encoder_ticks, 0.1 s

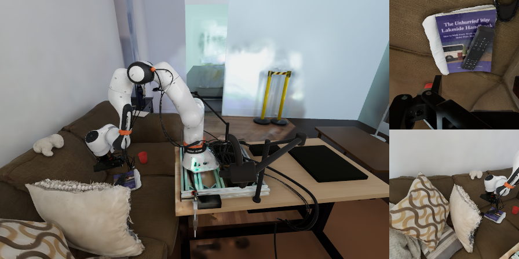R joints -11 36 7 -123 -60 143 129, 507 -91 248, -4 -44 -90, 98 13 -12, 89. Camera 77 950 992, -8 -90 -43, -100 9 0
1923,2460,2131,644,1368,3680,3521,89

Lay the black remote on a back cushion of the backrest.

1970,2557,2095,738,1342,3640,3591,89
